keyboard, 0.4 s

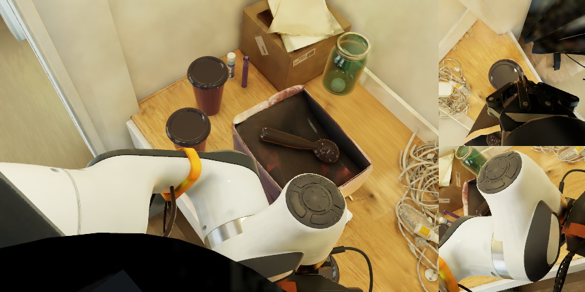R 132 782 180, 7 100 0, -100 7 0, 8. Camera 958, 0 87 50, 100 0 0

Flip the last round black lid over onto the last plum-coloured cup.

> x8
